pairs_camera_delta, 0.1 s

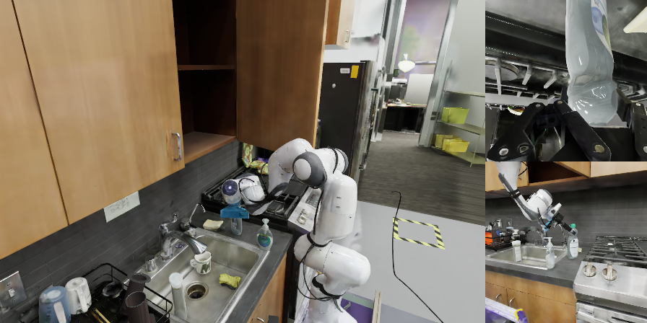R -34 230 1456, 5 35 93, -100 -2 6, 54. Camera 880, 0 -94 -34

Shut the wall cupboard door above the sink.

position x=-1 y=-20 z=-11 rotation rx=+0.0 ry=-0.1 rz=+0.1 grip=-40
